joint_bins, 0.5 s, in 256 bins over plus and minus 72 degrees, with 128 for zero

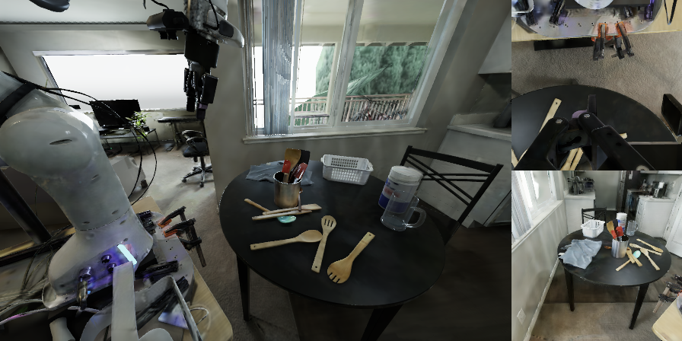R joints -1 -42 -11 -141 1 86 -5, 262 -42 518, -23 17 -96, 7 98 16, 64. Camera 72 -497 579, 59 67 -46, 74 -67 -3

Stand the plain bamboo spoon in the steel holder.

126 174 126 140 123 146 140 139
